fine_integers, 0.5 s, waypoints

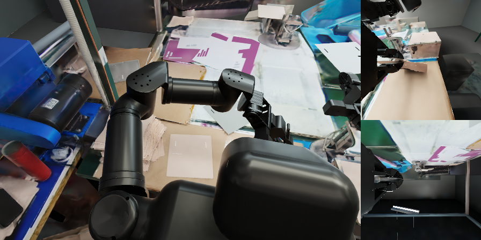R 656 -371 308, 99 13 0, 0 0 100, 2. L 379 -190 177, -6 -70 -72, 6 71 -70, 9. Camera -64 100 802, 61 13 -78, 21 -98 0
65644,-37133,30758,11447,13073,13039,191,37881,-19034,17667,-1236,-28810,11728,879

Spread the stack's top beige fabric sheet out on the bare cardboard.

65643,-37142,30741,11448,13078,13046,0,38139,-13552,13268,-1324,-29388,10170,0
